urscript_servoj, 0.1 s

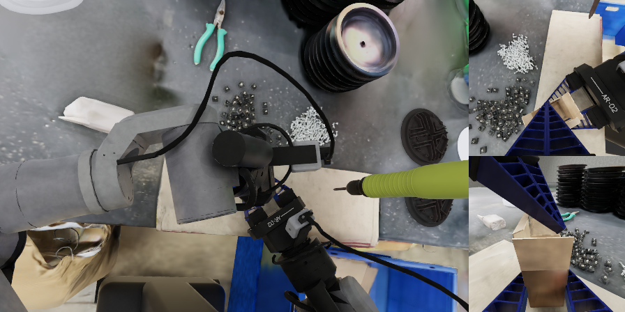R joints 6 -38 39 -139 19 27 -53, 350 -26 40, 81 57 -14, 58 -82 0, 42. L joints -67 54 -42 -117 87 65 96, 358 -36 105, 13 -69 -72, -98 -18 0, 2. Camera 268 233 698, 17 -31 -93, 7 -94 33
servoj([0.0971, -0.6685, 0.6813, -2.4271, 0.3255, 0.4638, -0.9296]) # right
rq_move(153) # right
servoj([-1.1710, 0.9487, -0.7280, -2.0357, 1.5161, 1.1373, 1.6839]) # left
rq_move(249) # left

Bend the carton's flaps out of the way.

rq_move(164) # right
servoj([-1.1206, 1.0188, -0.6961, -2.1129, 1.5382, 1.1232, 1.6838]) # left
rq_move(251) # left
